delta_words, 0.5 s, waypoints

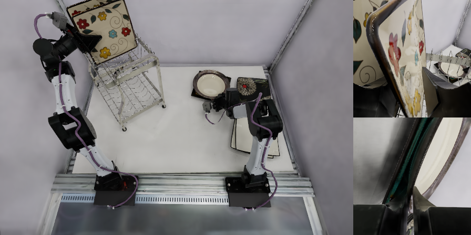R 243 934 668, -36 59 72, -26 -81 53, 6. L -330 508 668, 69 -17 70, 71 -2 -71, 36. Camera 969, -1 87 49, 100 1 0

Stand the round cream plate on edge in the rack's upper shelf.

R left 4 away 3 tipaway 0 close 6 L right 8 down 8 near 11 tipnear 2 cw 3 tipleft 1 open 2
